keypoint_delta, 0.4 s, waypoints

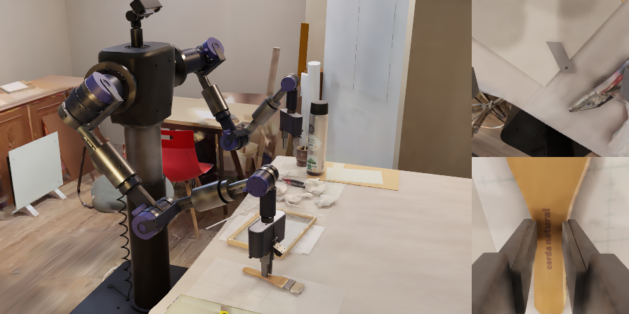R 92 849 1338, 1 100 0, -55 0 -83, 15. L 239 761 2186, -1 100 -2, 34 -2 -94, 90. Camera 876, 0 34 94, 100 0 0

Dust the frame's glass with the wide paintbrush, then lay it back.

R501507499513500524483500480 L500500500500500501500500501
